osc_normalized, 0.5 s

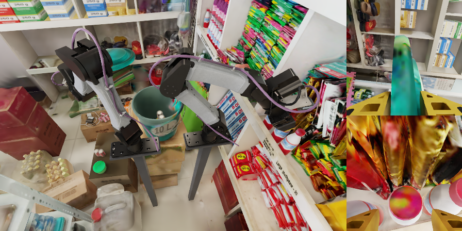R -56 -421 161, -15 -72 -67, -98 20 0, 47. L 398 367 178, 100 -3 -7, 7 9 99, 23. Camera -373 54 638, 64 -10 -76, -15 -99 0

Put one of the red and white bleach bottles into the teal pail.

[-0.015, -0.054, -0.048, 0.007, -0.002, 0.010, 0.01, 0.000, 0.000, 0.000, 0.000, 0.000, 0.000, 1.00]
